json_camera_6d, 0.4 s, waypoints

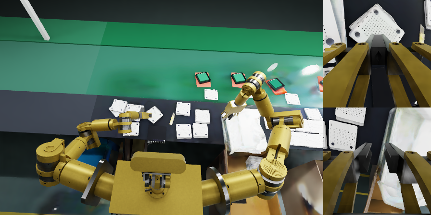R 414 69 1221, 4 41 91, 98 -17 4, 23. L -85 58 1379, 30 4 95, 95 -1 -30, 0. Camera 1277, 2 -51 -86
{"right": {"position": [0.414, 0.069, 1.221], "rotation": [-0.169, -0.896, 0.411, 0.985, -0.169, 0.037], "gripper": 0.023}, "left": {"position": [-0.085, 0.058, 1.379], "rotation": [0.000, -0.999, 0.044, 0.954, -0.014, -0.298], "gripper": 0.000}}

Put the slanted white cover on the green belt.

{"right": {"position": [0.344, 0.071, 1.261], "rotation": [-0.209, -0.903, 0.375, 0.970, -0.144, 0.194], "gripper": 0.024}, "left": {"position": [-0.085, 0.058, 1.379], "rotation": [0.000, -0.999, 0.044, 0.954, -0.014, -0.298], "gripper": 0.000}}
